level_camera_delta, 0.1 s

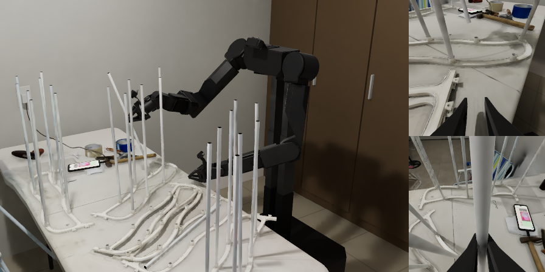R -347 602 1864, -80 52 -30, -39 -7 92, 10. L -62 879 1851, -87 37 34, 36 -1 93, 22. Camera 921, 0 34 94, 100 0 0

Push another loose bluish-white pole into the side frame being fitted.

R503514507501501499490 L500500500500500500501
